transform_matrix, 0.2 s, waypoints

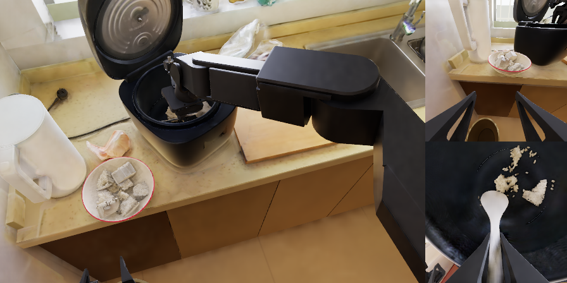R 606 11 164, 10 17 -98, 24 -96 -14, 16. L 307 253 89, 97 7 -24, 7 -100 0, 71. Camera 113 71 773, 54 -15 -83, -27 -96 0
right matrix: 0.965 0.243 0.102 0.606 0.224 -0.960 0.165 0.011 0.138 -0.137 -0.981 0.164; gripper: 0.016
left matrix: 0.241 0.069 0.968 0.307 0.014 -0.998 0.068 0.253 0.970 -0.003 -0.241 0.089; gripper: 0.071

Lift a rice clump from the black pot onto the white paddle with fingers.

right matrix: 0.957 0.248 0.154 0.611 0.223 -0.961 0.164 0.009 0.189 -0.123 -0.974 0.173; gripper: 0.000
left matrix: 0.241 0.070 0.968 0.307 0.014 -0.998 0.069 0.253 0.971 -0.003 -0.241 0.089; gripper: 0.070
